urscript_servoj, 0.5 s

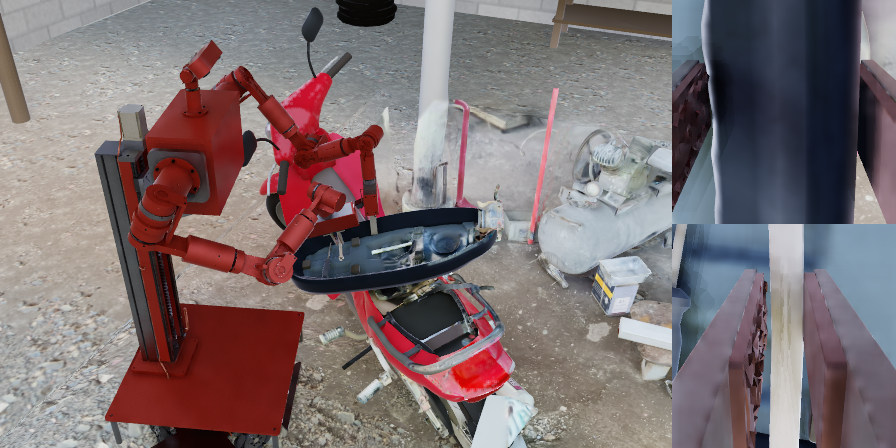R joints 153 -104 -138 -65 47 87 -44, 378 87 744, 17 46 -87, 95 15 27, 10. L joints -129 -92 -74 80 -7 -112 -22, 480 216 715, 12 -1 -99, -8 100 -1, 40. Camera 548 -1556 1937, -9 82 -56, 99 11 0
servoj([2.6686, -1.8235, -2.4127, -1.1367, 0.8121, 1.5121, -0.7598]) # right
rq_move(227) # right
servoj([-2.2478, -1.6138, -1.2867, 1.4011, -0.1301, -1.9464, -0.3866]) # left
rq_move(147) # left

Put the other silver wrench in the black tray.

servoj([2.6741, -1.7906, -2.3364, -1.2067, 0.8000, 1.5968, -0.7743]) # right
rq_move(255) # right
rq_move(255) # left
